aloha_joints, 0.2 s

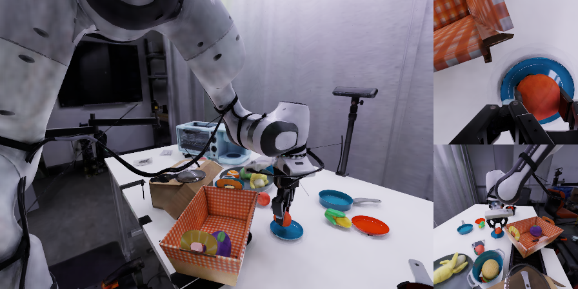R joints -12 27 6 -115 -1 142 67, 603 -54 51, 0 4 -100, 95 30 1, 41. Camera 117 -400 446, 56 78 -27, 80 -59 -4
[-0.209, 0.468, 0.111, -2.003, -0.010, 2.474, 1.172, 0.47]

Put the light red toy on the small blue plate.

[-0.177, 0.524, 0.077, -1.959, -0.062, 2.487, 1.215, 0.01]
